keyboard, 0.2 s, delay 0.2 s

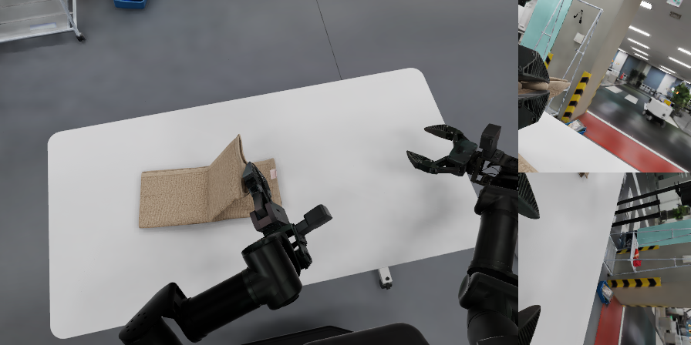R 415 993 511, -74 33 58, 64 10 76, 95. L -20 892 380, -32 11 94, 47 88 6, 10. Camera 1089, 0 92 38, 100 0 0

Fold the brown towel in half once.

L> d5 f17 w1 x9
